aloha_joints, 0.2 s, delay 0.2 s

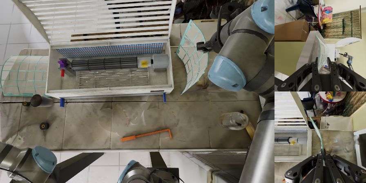R joints 58 -86 95 -111 -82 -34, 576 -461 293, 27 1 -96, 5 -100 1, 4. L joints -31 -147 -57 -130 46 70, 582 639 74, 28 -91 -31, 9 -30 95, 36. Camera 295 -217 852, 21 4 -98, 0 -100 -5
[-0.549, -2.568, -0.990, -2.264, 0.802, 1.230, 0.41, 1.012, -1.494, 1.665, -1.940, -1.423, -0.596, 0.04]

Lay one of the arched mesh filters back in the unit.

[-0.549, -2.568, -0.990, -2.264, 0.802, 1.230, 0.41, 1.014, -1.504, 1.587, -1.848, -1.424, -0.595, 0.00]
